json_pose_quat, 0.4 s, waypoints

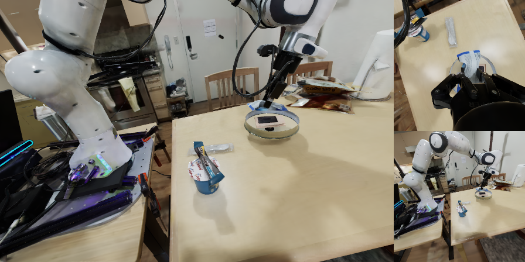R 620 -12 161, -37 7 -93, 37 92 -8, 40. Camera 313 -495 417, 5 84 -54, 97 -17 -17
{"arm": {"position": [0.620, -0.012, 0.161], "rotation": [0.191, -0.195, -0.962, 0.004], "gripper": 0.040}}

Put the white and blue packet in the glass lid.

{"arm": {"position": [0.648, -0.007, 0.114], "rotation": [0.195, -0.201, -0.960, 0.015], "gripper": 0.020}}
